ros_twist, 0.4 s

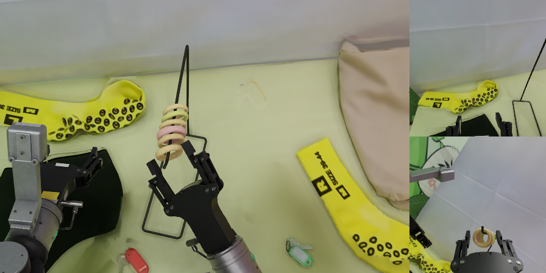R 401 48 281, 83 43 34, 22 -83 51, 52. L 464 218 164, 80 -12 -59, -16 -99 -1, 70. Camera 172 21 983, 35 -3 -94, -8 -100 0

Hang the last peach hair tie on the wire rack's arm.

right_twist: {linear: {x: -0.015, y: -0.085, z: -0.082}, angular: {x: 0.00, y: 0.00, z: 0.00}}
right_gripper: {position: 0.052}
left_twist: {linear: {x: 0.000, y: 0.000, z: 0.000}, angular: {x: 0.00, y: 0.00, z: 0.00}}
left_gripper: {position: 0.070}
